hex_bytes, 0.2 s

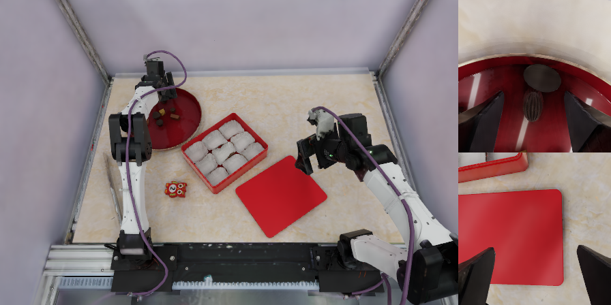R 215 791 421, -47 71 53, 83 15 53, 88. L -303 937 794, -17 71 68, 97 0 24, 66. Camera 959, -3 87 49, 100 3 0

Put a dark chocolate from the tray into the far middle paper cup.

7FF7F67F880B8057FA00A7F47F97F58008017F84A3
